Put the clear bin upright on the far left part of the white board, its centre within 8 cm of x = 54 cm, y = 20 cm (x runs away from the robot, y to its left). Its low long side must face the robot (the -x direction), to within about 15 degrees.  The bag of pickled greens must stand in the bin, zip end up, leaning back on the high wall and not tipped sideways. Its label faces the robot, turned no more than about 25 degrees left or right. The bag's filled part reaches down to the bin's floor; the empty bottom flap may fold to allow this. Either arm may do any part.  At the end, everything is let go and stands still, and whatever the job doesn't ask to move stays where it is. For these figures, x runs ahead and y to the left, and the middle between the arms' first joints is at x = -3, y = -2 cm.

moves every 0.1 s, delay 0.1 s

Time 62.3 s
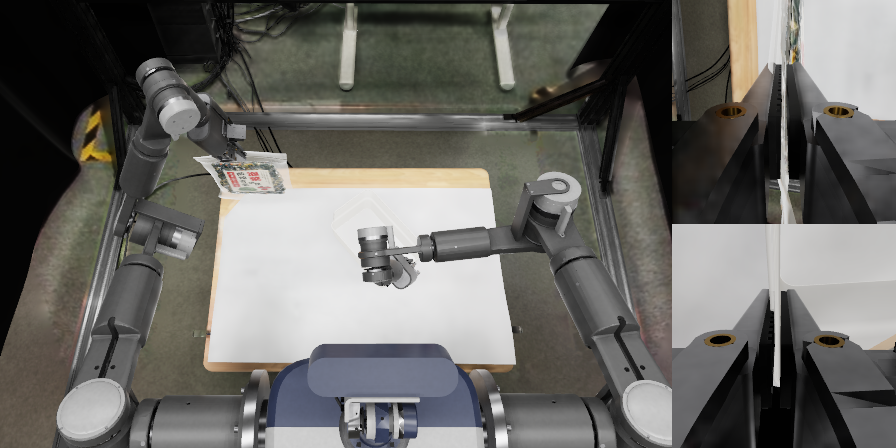C567 R544814360531586540437487577002e595731344 L448740392518596520500520402002e402727349

R493498507500497499498e496501499
R497499503e499501500
hold
hold
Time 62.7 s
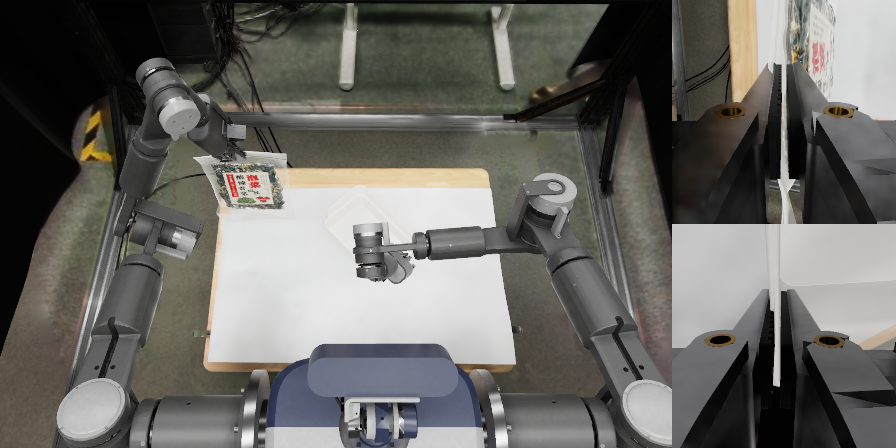C567 R541813362531586541434488575002e593732344 L448740392518596520500520402002e402727349

hold
hold
hold
R498500501500499500498e500500500
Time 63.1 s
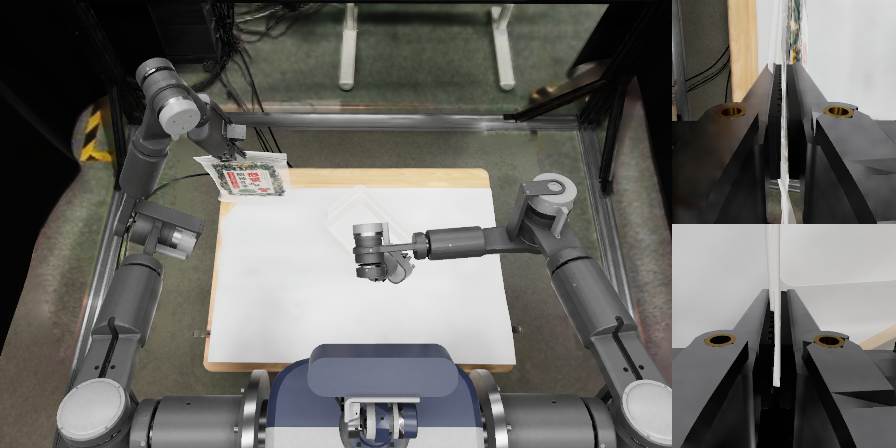C567 R541813362531586541434488575002e593732344 L448740392518596520500520402002e402727349

R491501504499497501498e498502499
R481503508498494502498e496504498
R473505511498492503498e493505498
R467505515498490503498e491506497
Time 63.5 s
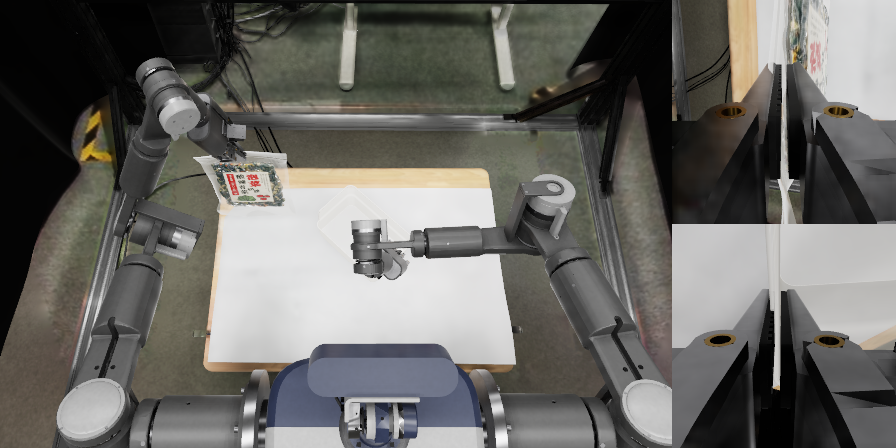C567 R536814365527587542429488570002e591733343 L448740392518596520500520402002e402727349

R462504519498488503498e489507496
R458504521498486503498e488508495
R457504523498485503498e487508495
R458503525499484502498e487508494
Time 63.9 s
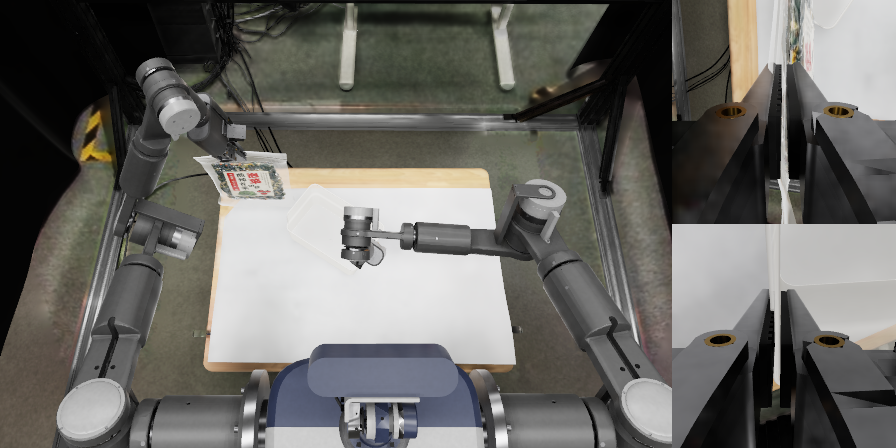C567 R519816375514589544417487554002e587736342 L448740392518596520500520402002e402727349

R460502527500484502498e486508494
R462502526501484501498e486509493
R466502527502484500498e486508493
R470503524502485499498e487507493
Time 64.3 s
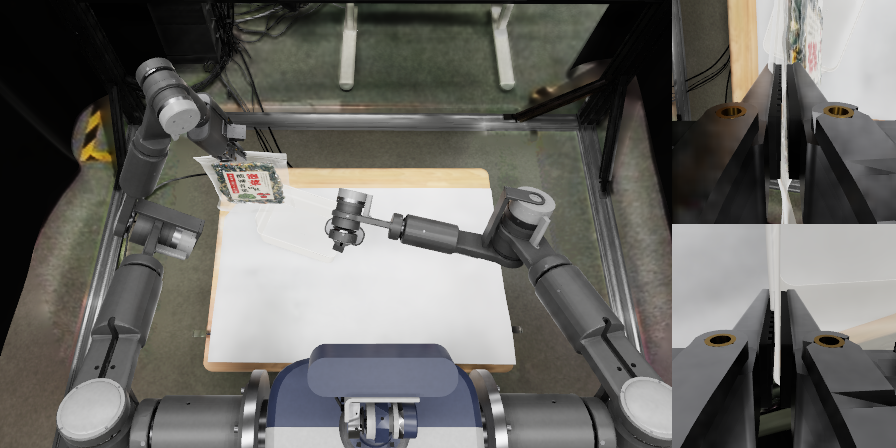C567 R502816387501588547406485531002e581739339 L448740392518596520500520402002e402727349

R475503523502486499498e488507493
R479504520502487499498e490506494
R483504517502489498498e490505495
R487503513502492498498e491504495
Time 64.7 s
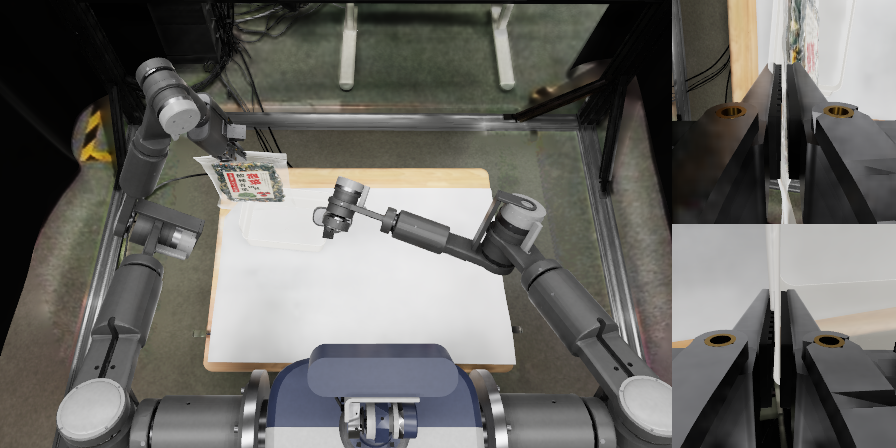C567 R491817398493587550401487508002e576742337 L448740392518596520500520402002e402727349

R491503509502494499498e494503496
R495502505501496499498e497502498
R498501501e498500499
hold
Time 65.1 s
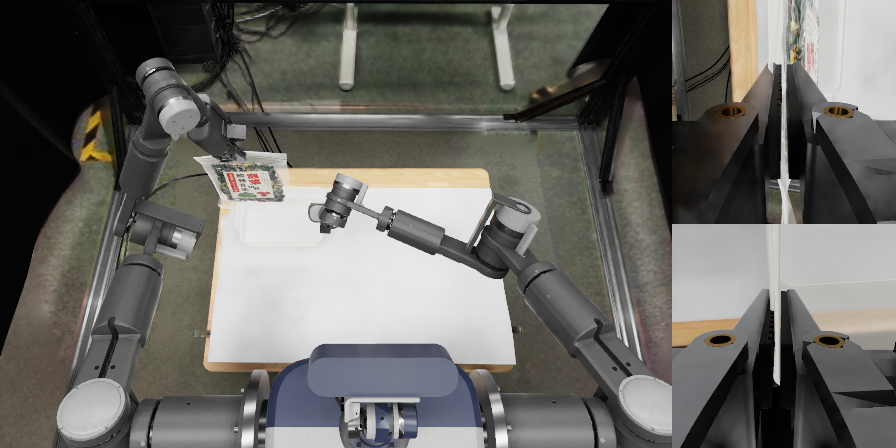C567 R488818401491586551401489500002e574743335 L448740392518596520500520402002e402727349

hold
hold
hold
hold
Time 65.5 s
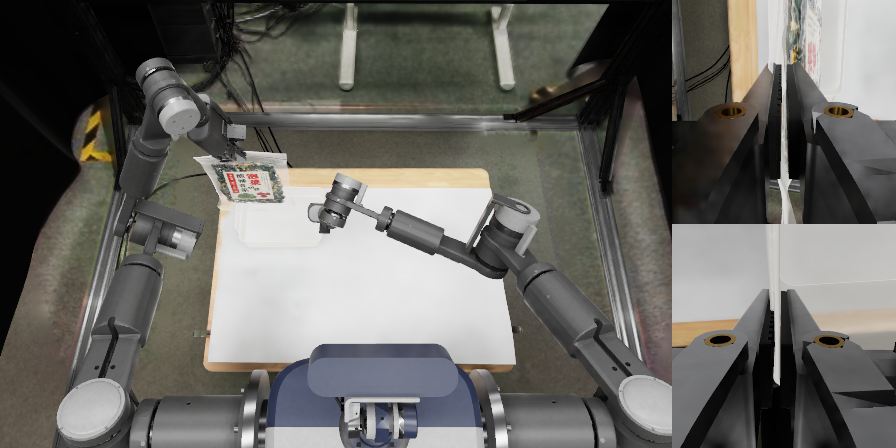C567 R488818401490586551401489500002e573743335 L448740392518596520500520402002e402727349

R500504500
R501509500
R501510499
R500509500
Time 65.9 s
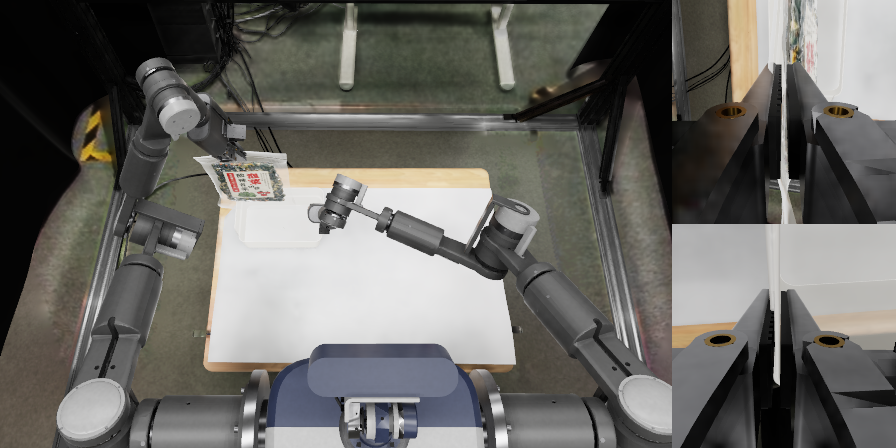C567 R487820401490586551401488500002e573744335 L448740392518596520500520402002e402727349

R500508500
R500507499
R500504499500500500520
R500501499500500500520
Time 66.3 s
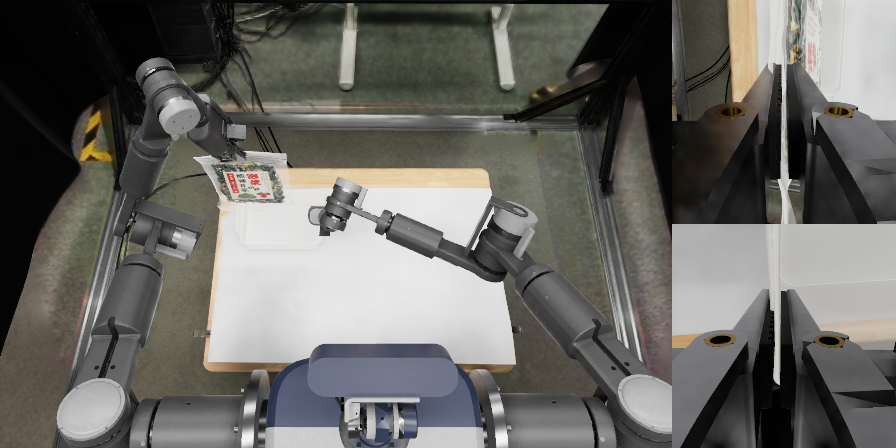C567 R487823401490586551401488500003e573745334 L448740392518596520500520402002e402727349

R499500500500500500517
hold
hold
hold
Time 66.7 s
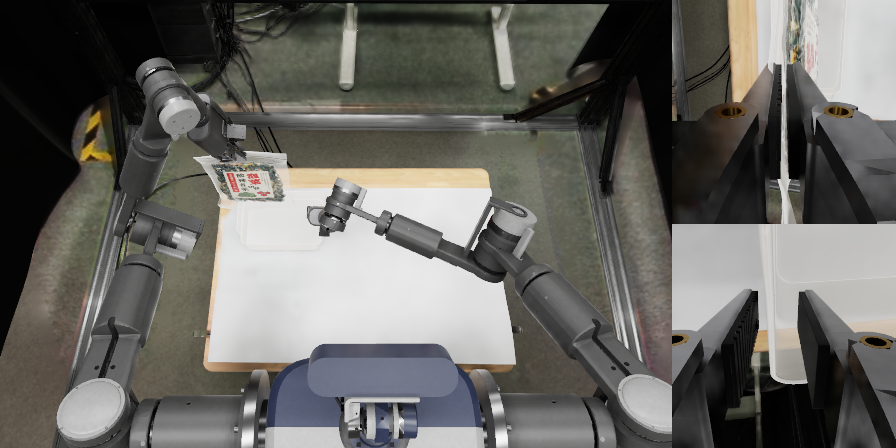C567 R487823401490586551401488501021e573745334 L448740392518596520500520402002e402727349

hold
R501495499
R501490498
R500489499
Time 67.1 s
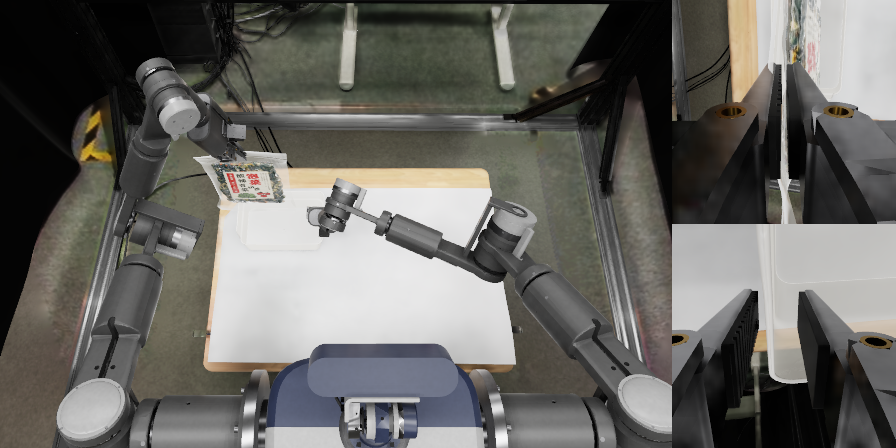C567 R487822400490586551401488500021e573745334 L448740392518596520500520402002e402727349

R500489499
R500489498
R501489499e502501500
R501489499e502501500
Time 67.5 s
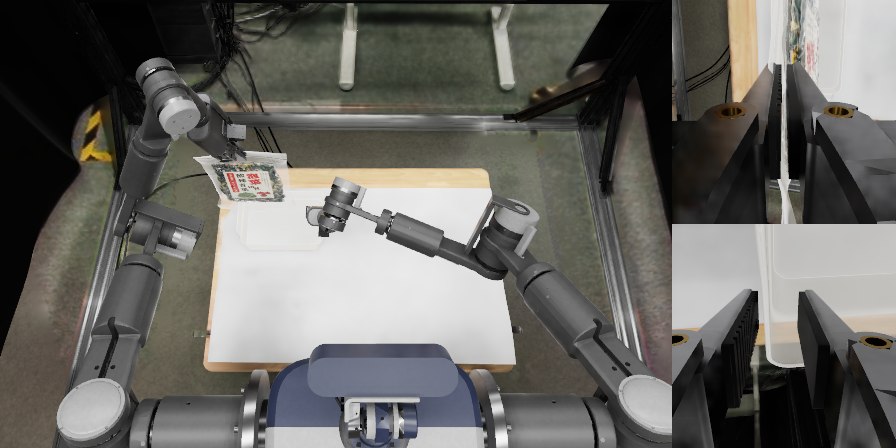C567 R487818399490586551401488500021e574744335 L448740392518596520500520402002e402727349

R500490497
R500489498
R500489499
R500493500
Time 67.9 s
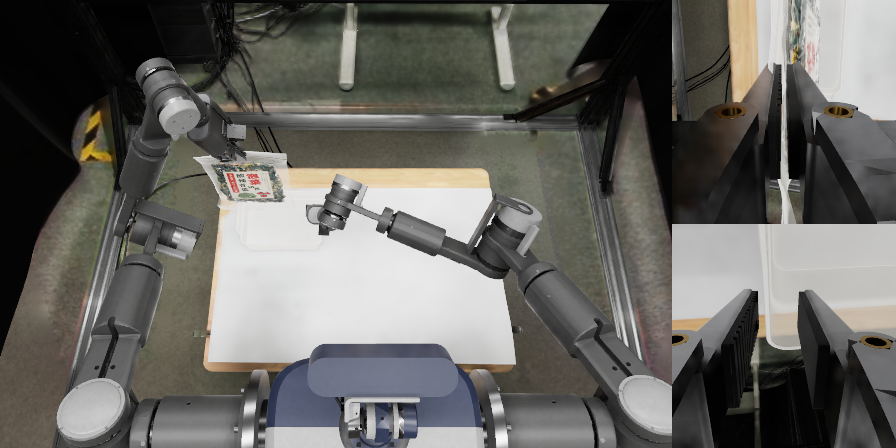C567 R487814398490586551401489500021e574743335 L448740392518596520500520402002e402727349

R500498501
hold
hold
R506499499 L503504497
R512498499 L506507493499500500498
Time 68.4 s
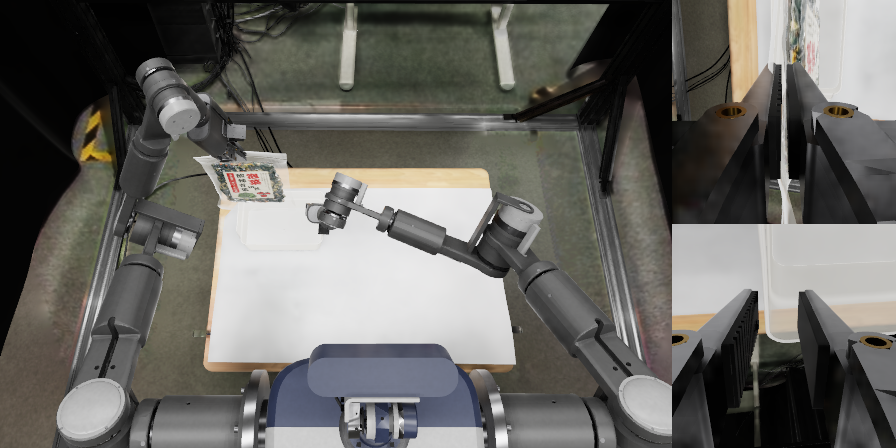C567 R487812398490586551401488500021e575743336 L448740392518596520500520402002e402727349

R514498500 L508508491
R514498500 L508508492498500500498
R514498499 L508508492
R514498499 L508507492498501501498
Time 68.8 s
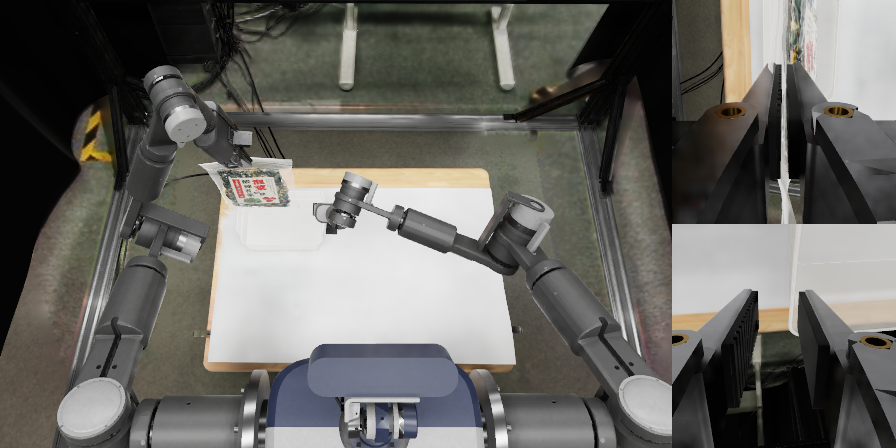C567 R492811397490586550401488500021e580744337 L451742389519597518500519402002e404730349

R514498500 L508508491
R515499500 L508508491498500500498
R515498500 L508508492
R514498500 L508508492499500500498
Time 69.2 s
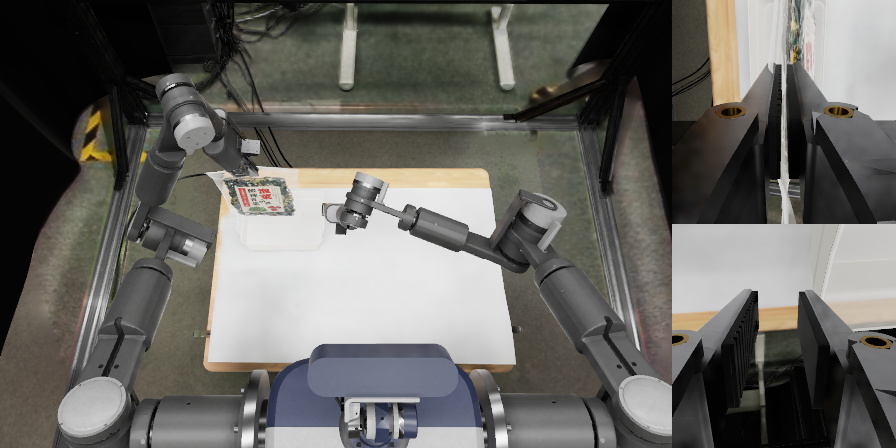C567 R497810397489586551401488500021e585744338 L454745386518597516500516401002e407732348

R514498500 L508508491498500500498
R514498499 L508508491
R514498499 L508508492498500500498
R514497499 L508508492
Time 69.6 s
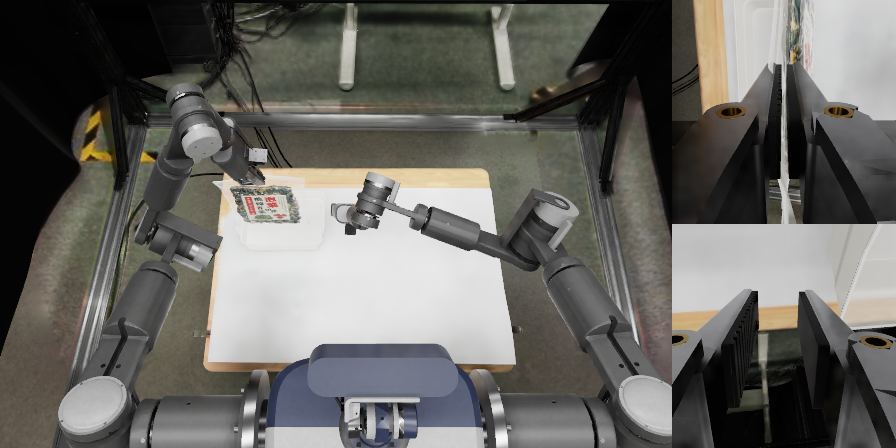C567 R504809396489586551401488500021e592744340 L457749382518597513500514401002e410735348

R514497498 L507508492498500500498e497503499
R513497497 L506509492e494502499
R513496497 L503510493498500501498
R513495497 L503510493
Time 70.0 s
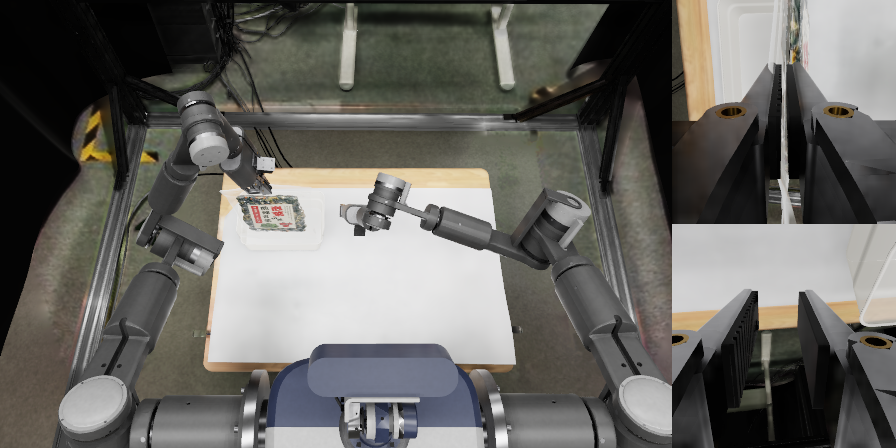C567 R509808394490586551401488500021e597744340 L460752378518598511499511401002e410737347

R513495497 L503511493498500500498
R513496497 L502511493
R512496497 L501512493498500500498e493506498
R512496497 L500512494497500500498e491505498
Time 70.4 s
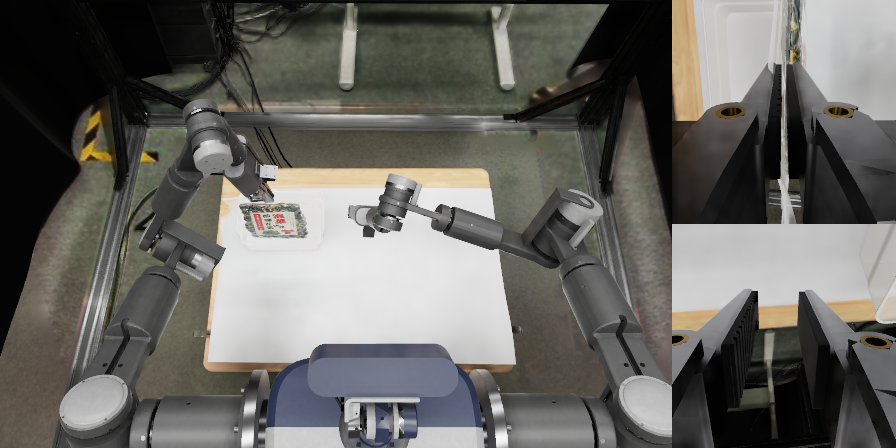C567 R514806393490586551401488500021e603744341 L461757375518598508499508400002e410741346

R513495496 L498513495
R513495496 L499513494498500501498
R513496497 L500512495
R513496497 L500512498498500500498
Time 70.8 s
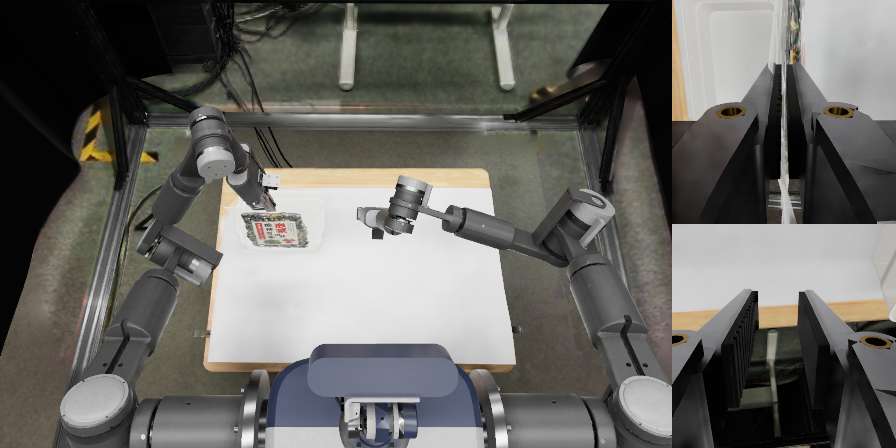C567 R519804391490586551401488500021e607744341 L461761373517598505499505400002e408743345

R513495497 L499512501
R513495497 L499512504
R507497499 L499510507
R502500500 L499509508
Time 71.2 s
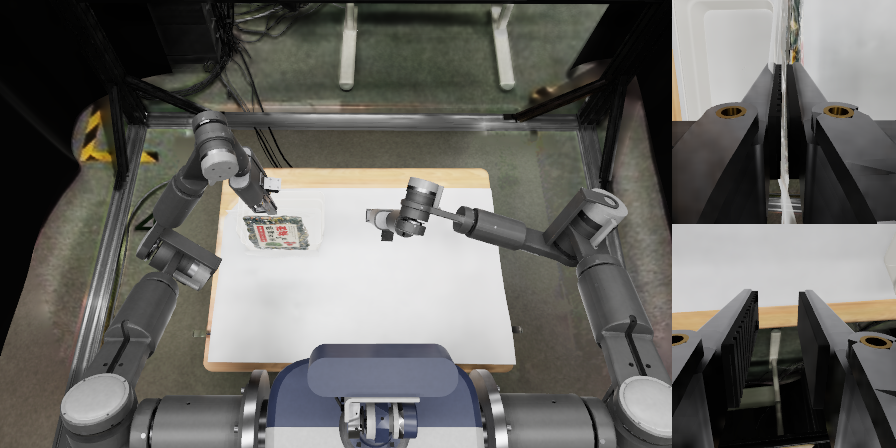C567 R524803389490586550401488500021e612743341 L462766373517598504499504400002e407746344

L499508510
Re502494502 L499506511
Re502493502 L499504512
R501499502 L499503513
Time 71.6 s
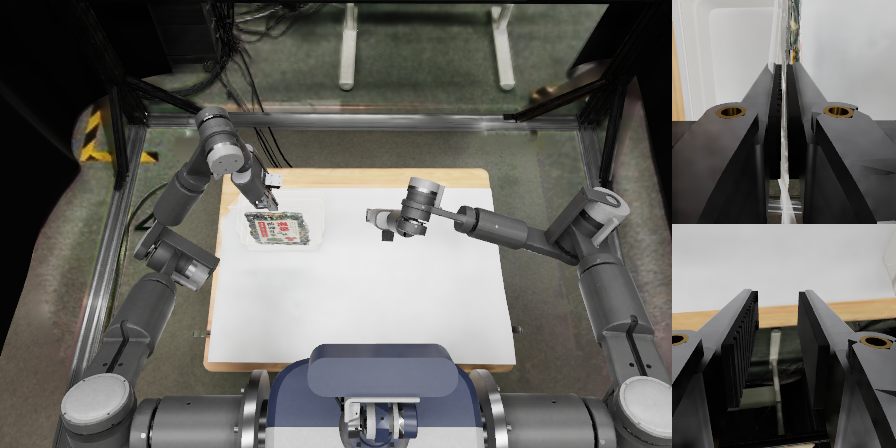C567 R524802389490586550401488500021e613742342 L462769378517598503499503400002e406747344

L499503513
L499503513
L499503512
L499503512501499500498
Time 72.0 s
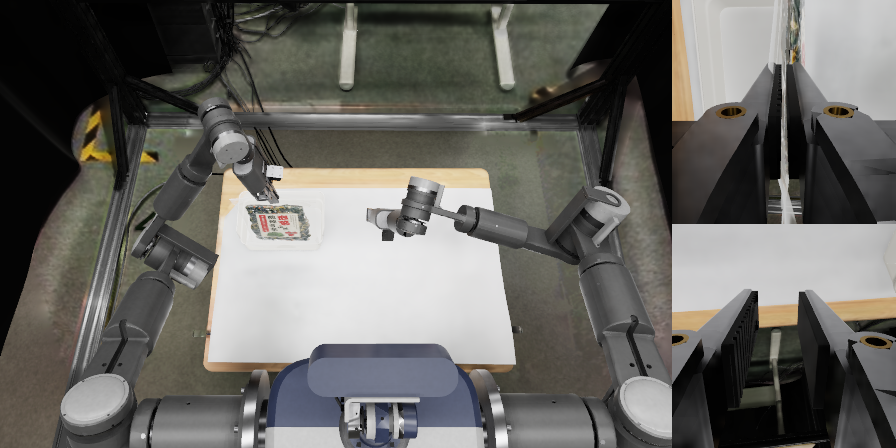C567 R524802389490586550401488500021e613741342 L462771383517598503499503400002e405745344

L499503513
L499503513
L499503513
Re502494502 L499503513
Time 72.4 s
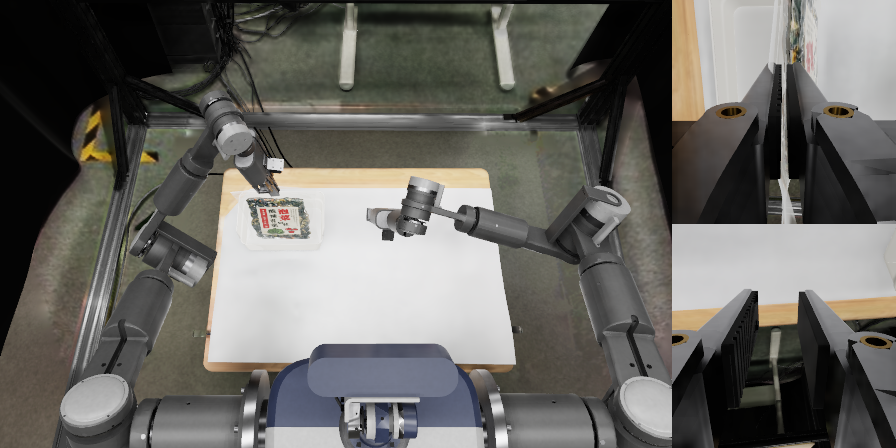C567 R524802389490586551401488500021e613741342 L462772388518598504499504400002e405744345

Re502493502 L499504512
L500505512
L500505512e505500500
L499505511e506501500
